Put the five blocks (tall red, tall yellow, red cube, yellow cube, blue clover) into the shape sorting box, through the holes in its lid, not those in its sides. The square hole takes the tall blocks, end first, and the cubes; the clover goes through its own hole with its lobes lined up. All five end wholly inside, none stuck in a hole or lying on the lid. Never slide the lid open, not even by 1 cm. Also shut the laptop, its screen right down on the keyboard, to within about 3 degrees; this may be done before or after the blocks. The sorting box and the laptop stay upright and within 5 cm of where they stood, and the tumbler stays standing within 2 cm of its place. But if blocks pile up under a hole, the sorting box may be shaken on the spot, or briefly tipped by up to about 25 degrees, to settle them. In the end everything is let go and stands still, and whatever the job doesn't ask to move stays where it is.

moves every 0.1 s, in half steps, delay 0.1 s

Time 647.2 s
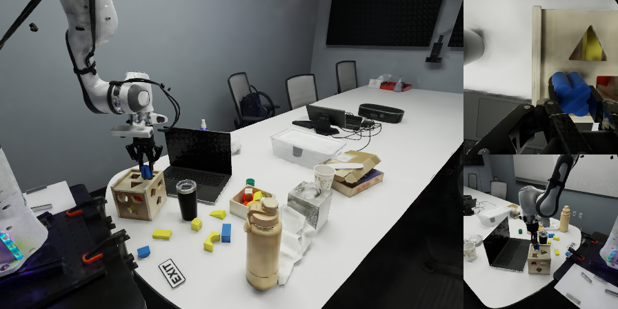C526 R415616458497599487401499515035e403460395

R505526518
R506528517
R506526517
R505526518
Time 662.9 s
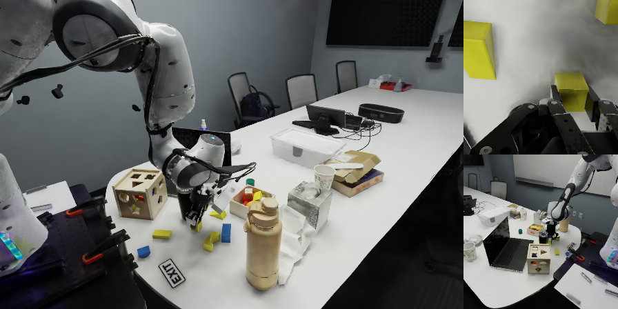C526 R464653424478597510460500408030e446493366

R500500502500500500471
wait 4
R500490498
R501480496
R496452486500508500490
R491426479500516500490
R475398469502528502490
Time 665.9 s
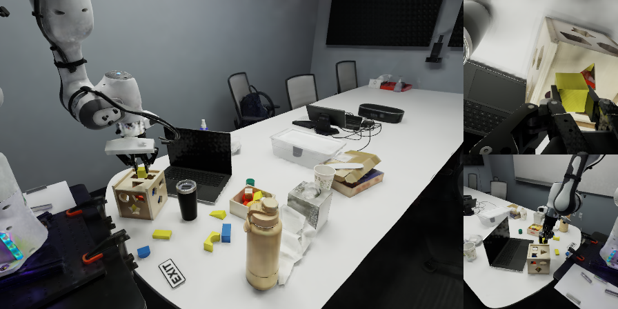C526 R415609446496598522400498491030e399452380

R463502568505534493490
R469506567505532495490
R482506555505524495490
R488512546506518497490
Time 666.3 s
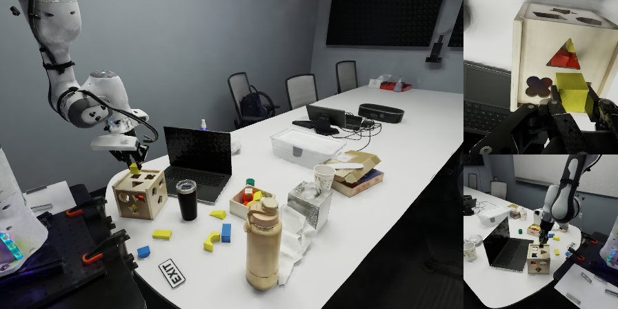C526 R406609454501597522400499506030e392453388

R495520539504516497490
R497526535504514497490
R497528535504512497490
R499526533504510497490
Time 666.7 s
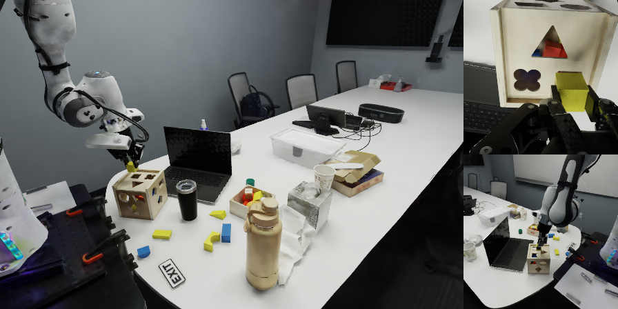C526 R403611457502597523401499512030e388453392

R504524528502510498490
R506522525501508496490
R506522525503506495490
R503524524503504495490
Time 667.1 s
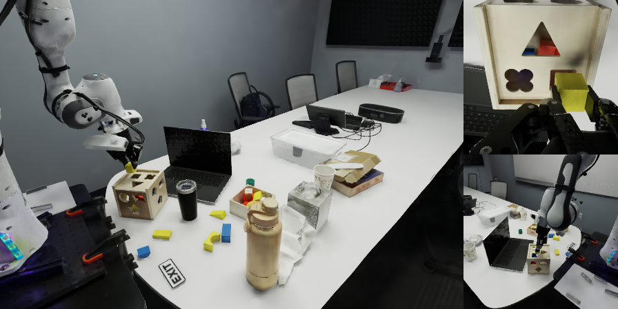C526 R401612459503597522401499515030e387455396

R507524521504504497490
R511522519504504497490
R515518518504504497490
R514514516
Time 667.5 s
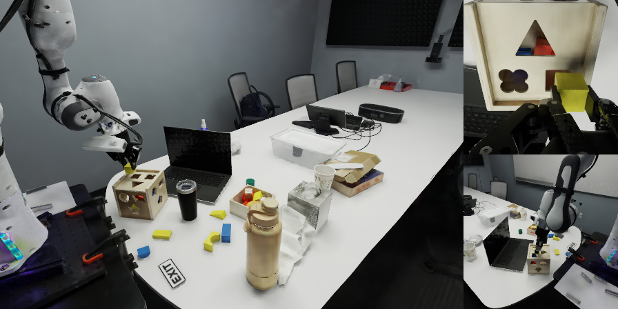C526 R400614460503597522401499515030e387456398

R514512516
R514510516
R514510514
R512510512
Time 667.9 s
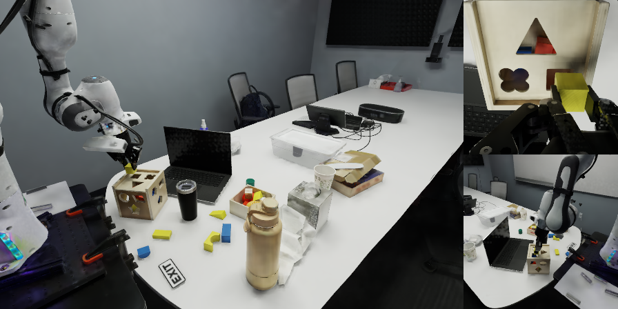C526 R401614461504597523401500516030e387457399

R507510507
R505506505
hold
hold
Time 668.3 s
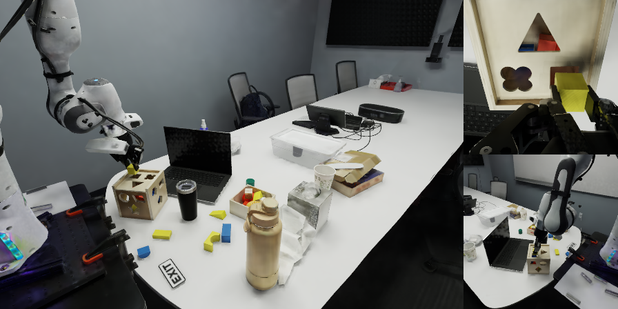C526 R402616462504597524402500518030e388458400

R500496498
R500496498
R500496498
R499496496
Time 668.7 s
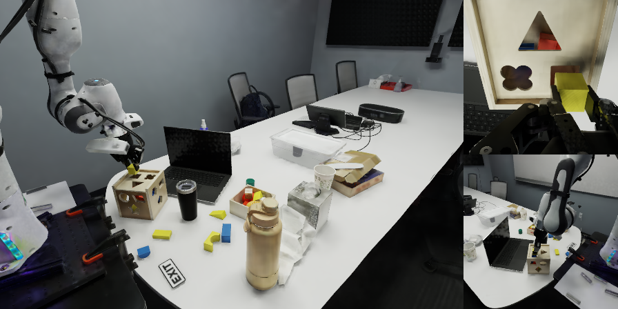C526 R402616462504597524401500517030e389458401

R499496496
R500496498
R500496498
R499496496
R500496498
R500496498
R499496496
R499496496
R499498496
R497498496
R497500496
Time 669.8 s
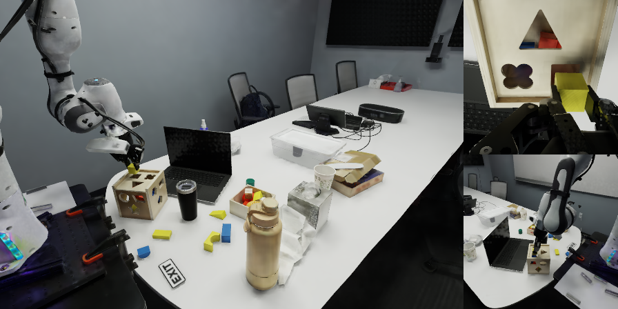C526 R402615462504597524401500517030e388458400

R497500496
hold
hold
hold
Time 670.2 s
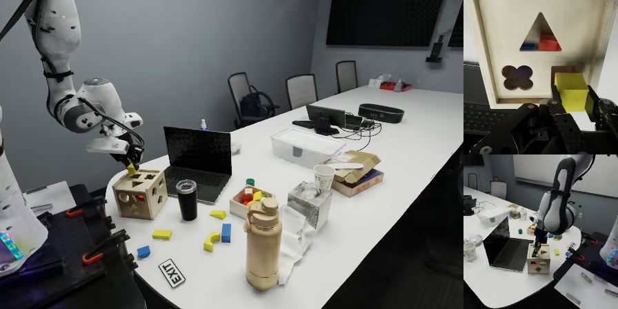C526 R402615462504597524401500516030e388458400

R498504502
R499506504
R501512508498498500490
R501518510
R502522512
R504526514496498499490
R506530513
R504530514
R504532514
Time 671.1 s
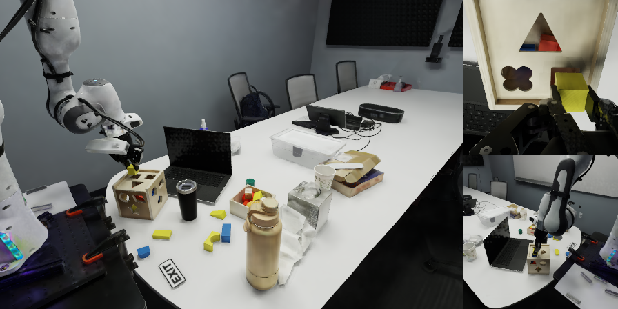C526 R401616462505597523401501515030e388459401

R506530513
R508530513
R510530513
R510530513
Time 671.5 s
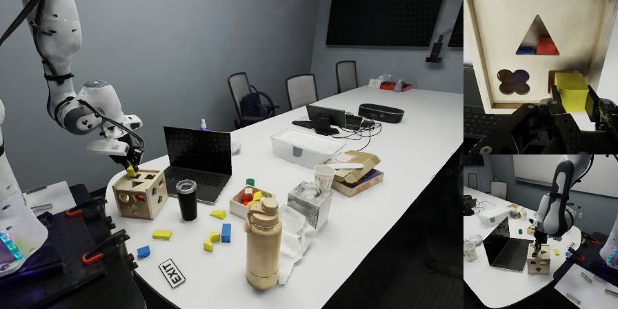C526 R401618462504597522401501515030e388460403

R510528513
R512526512
R512522512
R512520514
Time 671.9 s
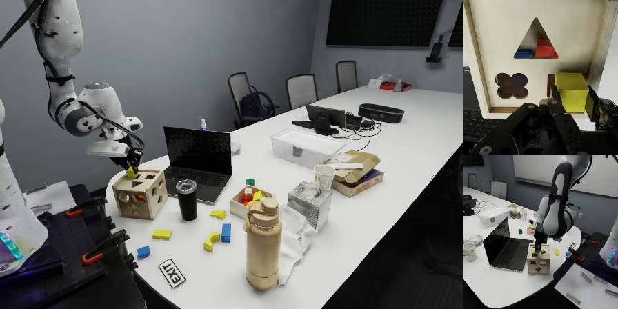C526 R400619461504598522401500515030e388460404

R512518514
R512518514
R512518512
R509514507
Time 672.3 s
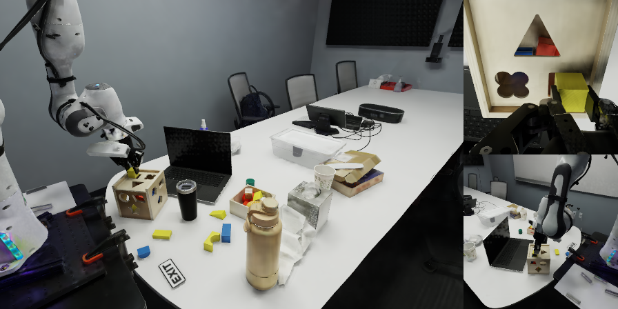C526 R401620462504597522401501515030e389462405

R507510503
R502502502
hold
R498494500
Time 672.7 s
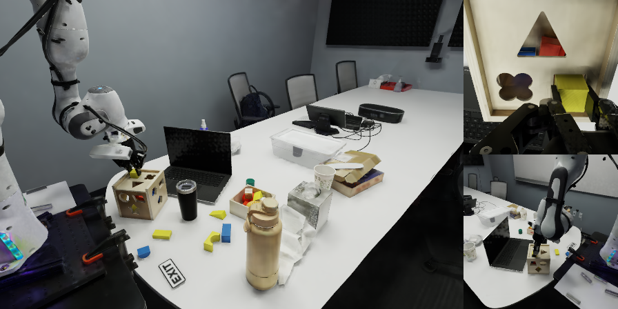C526 R402622463505597522401501516030e390463407

R498494498
R498494498
R498494498
R498494498
R498494498
R500494498
R499494496
R499496496
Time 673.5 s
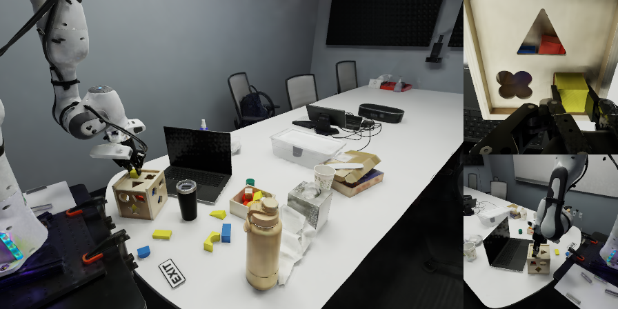C526 R402622464505597522401501515030e390463407

R497498494
R497498494
R497498494
R497500496
hold
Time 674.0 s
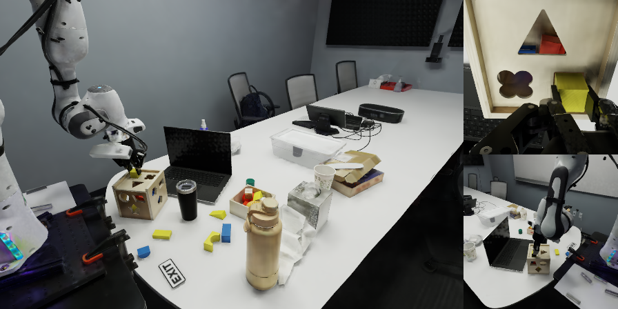C526 R402621463505597522401502515030e390463406

hold
hold
hold
R498500500500500502514
R498500500500500502509
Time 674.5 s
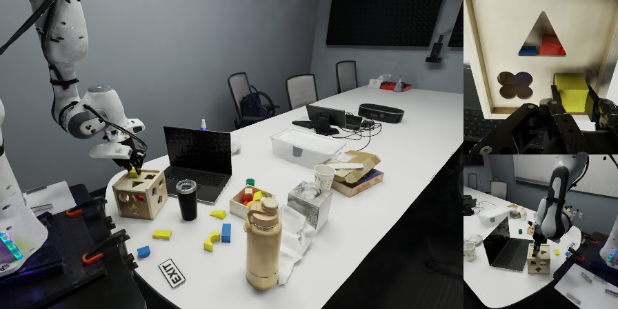C526 R402621463505597522401502515030e390463406

R498500500500500502509
hold
hold
hold
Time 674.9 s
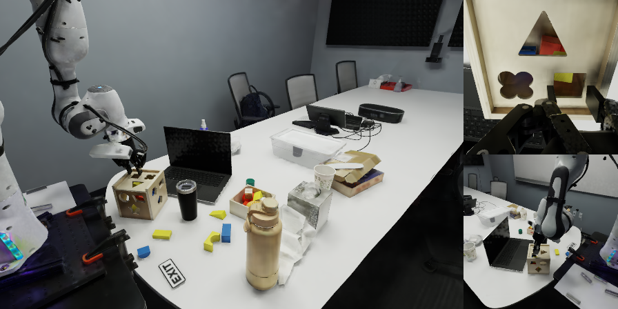C526 R402621463504597523401501515038e390463406

hold
hold
hold
hold
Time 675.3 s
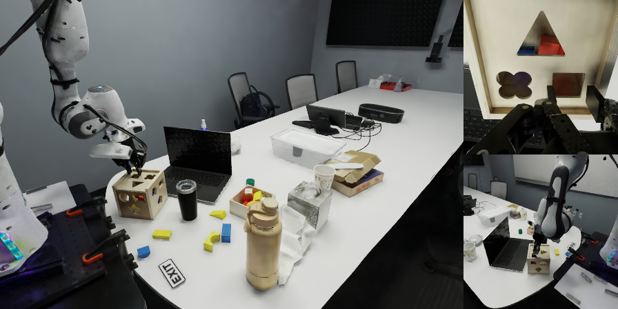C526 R402621463504597523401501515038e390463406

hold
R504490501
R507480503
R520458513
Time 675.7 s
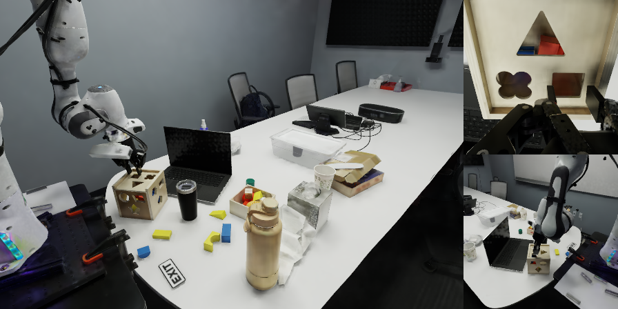C526 R402621463504597523401500515038e390462405

R536438523500502498500
R557420546500504498493
R566408569500506498493
R566416581502506500490
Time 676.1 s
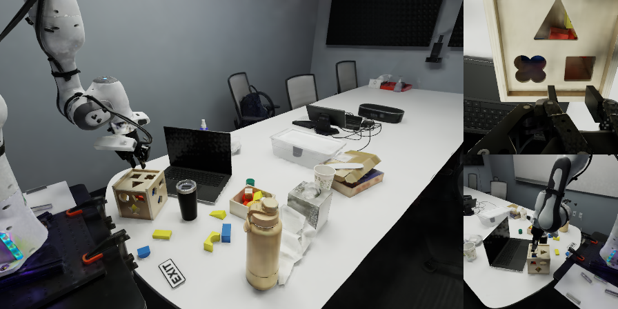C526 R409612467505598521401501517031e386457400

R562430584
R562448578500506500500
R566464578498506500495
R566470581498506498495
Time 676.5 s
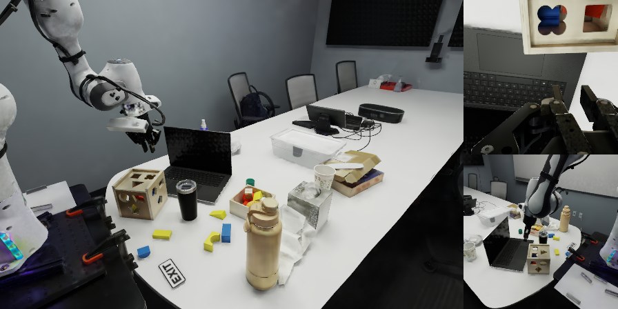C526 R418601477504597522402500520025e382454396

R567474585
R568482591498506498495
R570488593498506498495
R570492597497506496500
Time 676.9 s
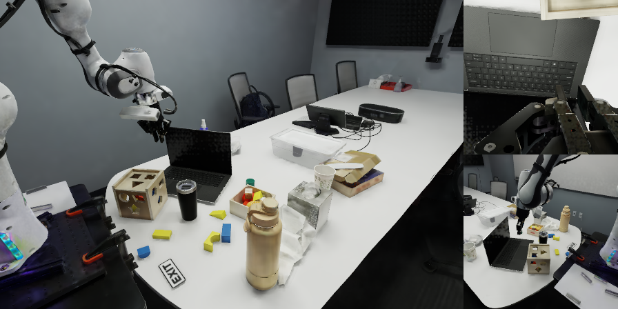C526 R426595487504597522403499523016e383455398

R573498599497504496500
R575500600497504496500
R575502600497504496500
R575504602497504496491
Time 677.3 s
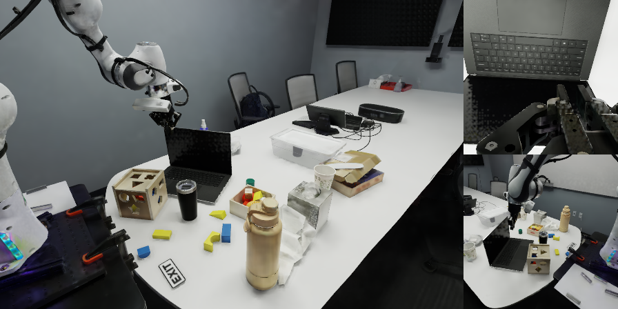C526 R435591498504598522403499525016e385459403

R573508605497504496491
R572510607497504496493
R570514609497504496500
R568518610497504496500
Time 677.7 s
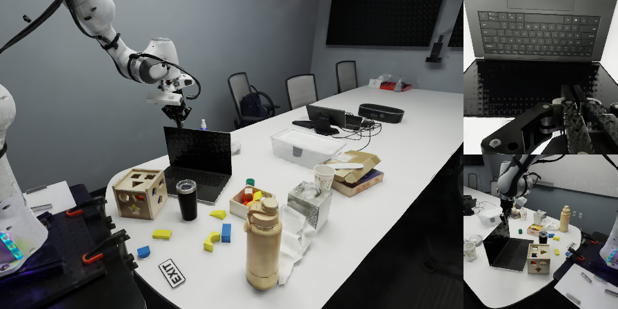C526 R444588509505598521404499528007e388465409

R561522604
R549524588498502498500
R540528579498502498493
R532528572498500498493
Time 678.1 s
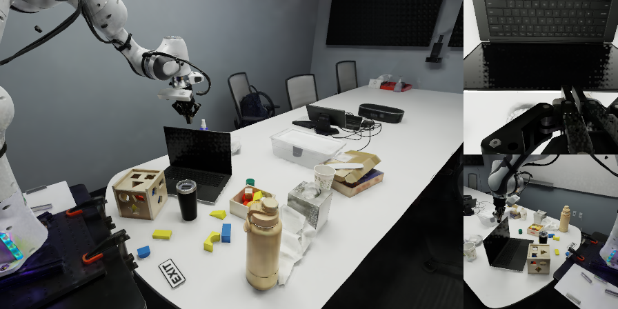C526 R452588519505598520405499531005e392472415

R526526569498500498495
R521526564
R518526558
R514526553
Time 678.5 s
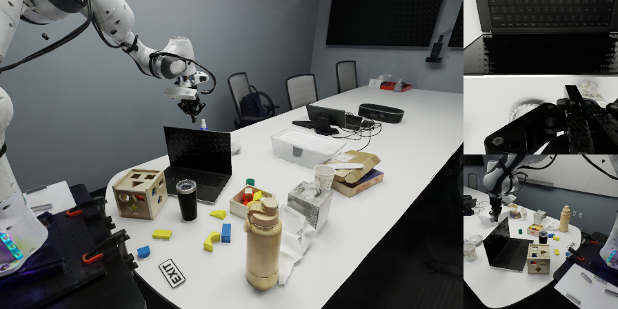C526 R455589524505598519405499532000e394477419

R511526547
R508526545
R506526546
R506526542
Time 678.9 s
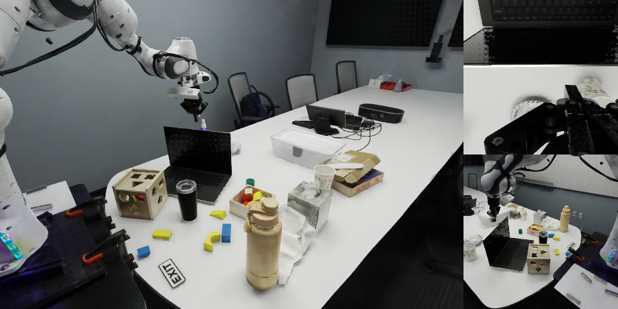C526 R457589527506598519405499532000e395481421

R503526538
R499526533
R496524529
R494522527
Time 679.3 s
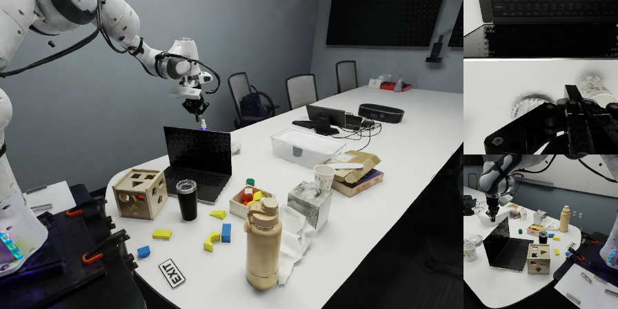C526 R459590528506598519405499532000e396483422

R493522525
R493522523
R495520521
R498514516
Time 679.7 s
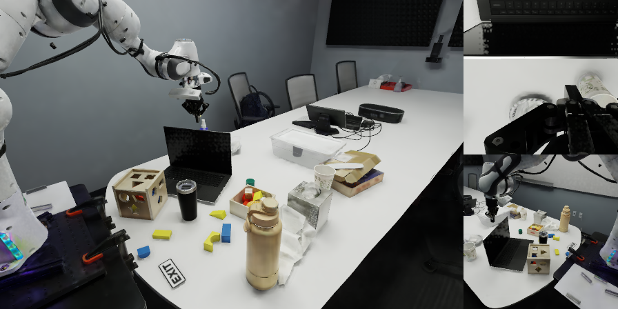C526 R458592530505598519405499531000e396484423

R501506510
R503498506
R502494500
R500494498
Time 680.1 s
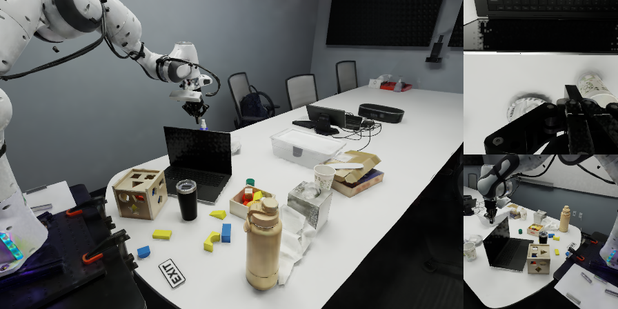C526 R458593532506598519405500531000e396487424

R499496494
R499498494
R499498494
R499498494
R499498494
R497498494
R497498494
R497498496
R497498496
R497498496
R497498496
R497498496
R497498496
R497500496
hold
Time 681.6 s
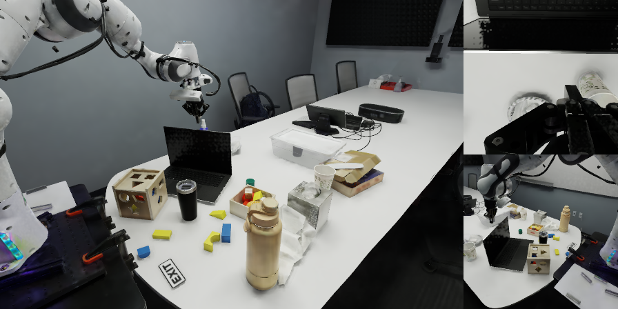C526 R458592532506598519405500531000e396486424

hold
R498508500
R498514502
R500530502
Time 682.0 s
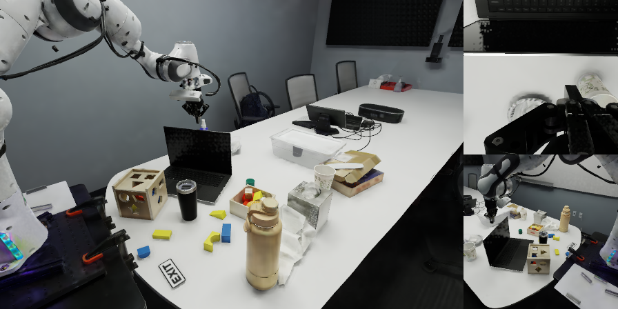C526 R458593531506598519405500531000e396486424

R503546504
R503560508
R506572513
R506568511506500497500
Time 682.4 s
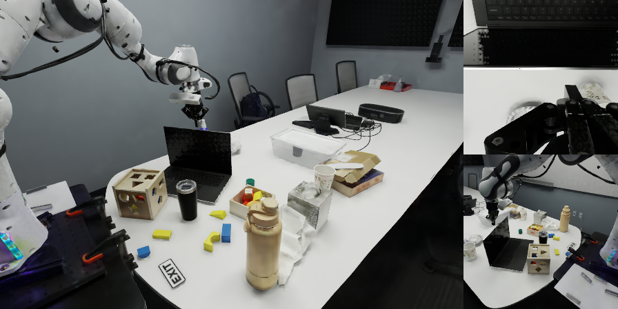C526 R457598529505599516405500531000e396487425

R505562505508500497500
R501544490508500497500
R497526476506500499500
R488516459502500500500
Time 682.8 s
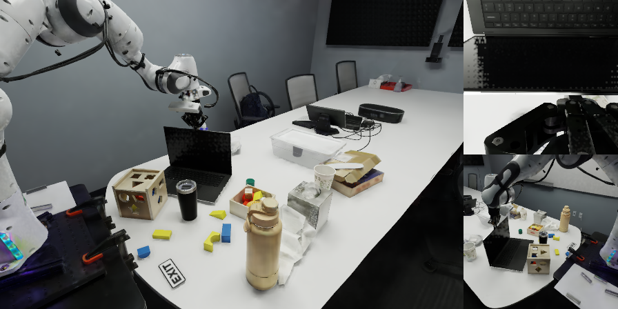C526 R456605527506598516405501531000e396488425

R479512440498498502500
R472518419494498503500
R469524407492498503500
R468532404490496503500
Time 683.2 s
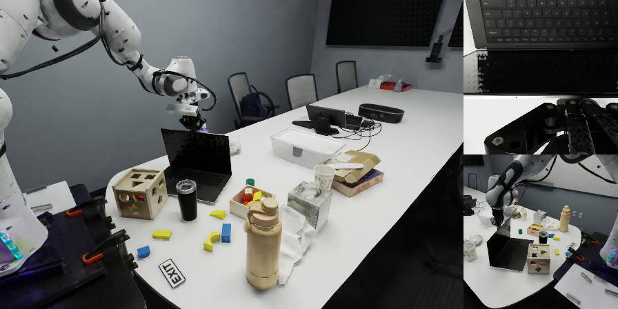C526 R454607518505599513405500533000e395484423

R468536402490496503500
R468544406490496503500
R471550409490496503500
R472556417490496503500
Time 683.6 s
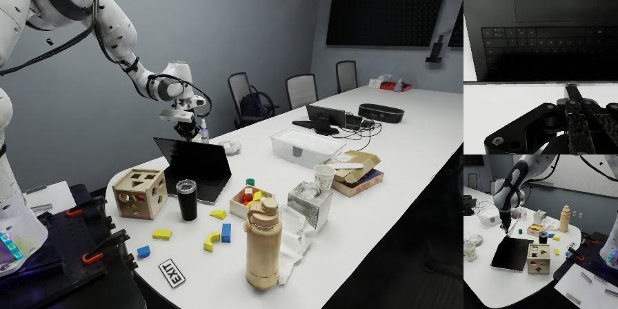C526 R449613504502600506405500533000e394480420

R475560423492496501500
R478566432492496501500
R481570440492496501500
R485578450492496501500
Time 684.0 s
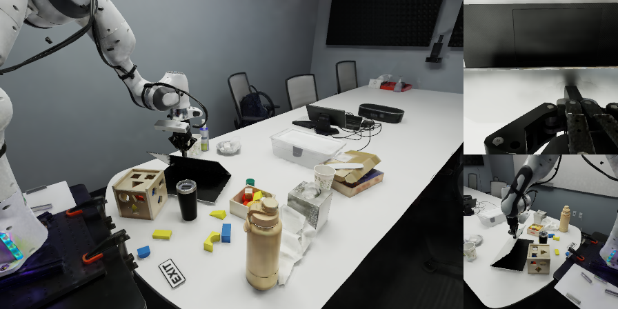C526 R444623490499600498405500533000e394480420

R490586459494496501500
R497596468494496501500
R501600476494496501500
R509580493
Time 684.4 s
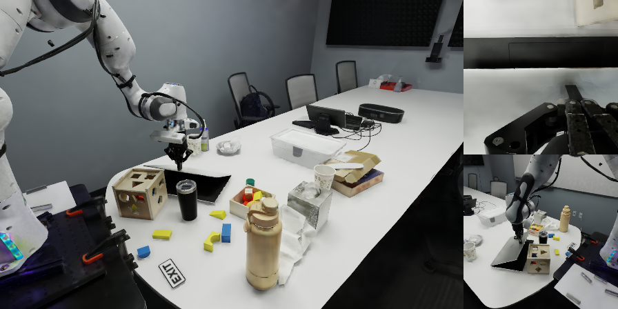C526 R440632482497600492405500532000e394482422

R512574502500496500500
R516568512500496500500
R519556520
R520556523
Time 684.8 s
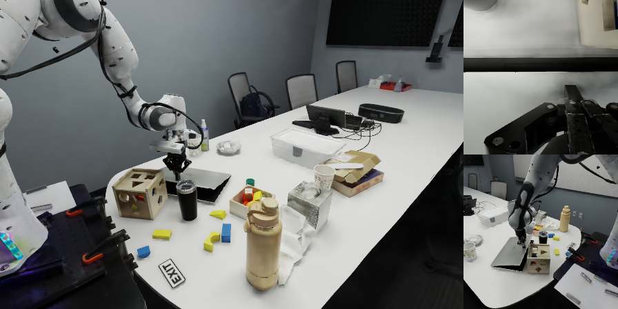C526 R439640478496599488405500532000e395487425

R520554523502498500500
R520548525
R520546527
R520544527
